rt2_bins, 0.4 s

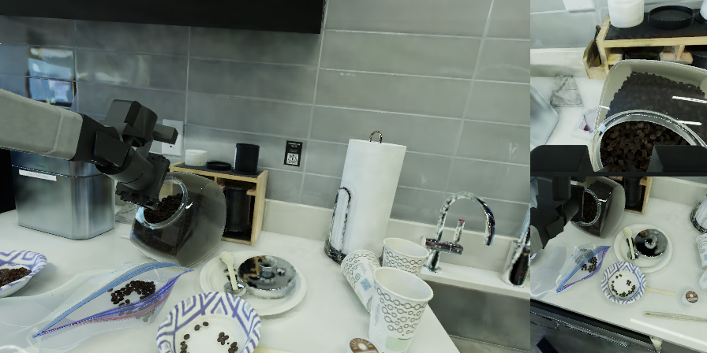R 531 220 140, 74 49 -46, 50 -86 -10, 16. Camera 200 -265 342, 84 51 -20, 54 -84 11

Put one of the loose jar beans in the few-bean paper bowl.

0 139 136 121 126 128 127 203
